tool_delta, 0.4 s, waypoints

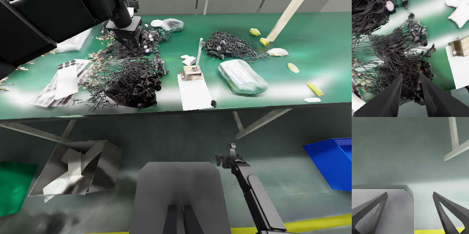R 309 668 99, 0 87 49, 100 0 0, 99. L -162 205 445, 6 96 26, 96 1 -26, 40. Base. Camera 351, 0 86 50, 100 0 0

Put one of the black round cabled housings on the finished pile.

L520554531495481535499 B500500501
